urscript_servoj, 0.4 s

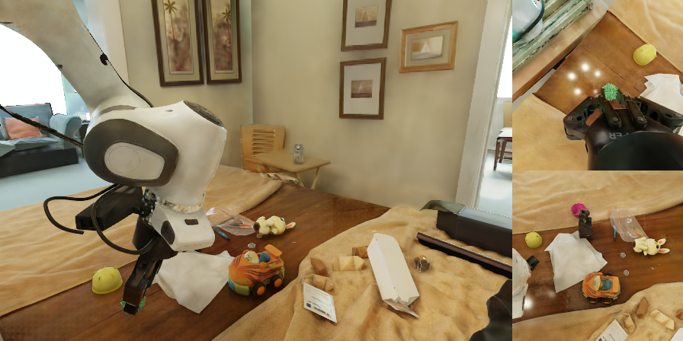R joints -7 3 4 -149 22 133 24, 355 43 61, -27 30 -92, 69 72 3, 31. Camera 203 -447 417, 63 73 -27, 75 -66 -1
servoj([-0.1141, 0.0453, 0.0774, -2.6069, 0.3806, 2.3135, 0.4230])
rq_move(164)

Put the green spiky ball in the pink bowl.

servoj([-0.1179, 0.0067, 0.0724, -2.6257, 0.3488, 2.2799, 0.4600])
rq_move(255)
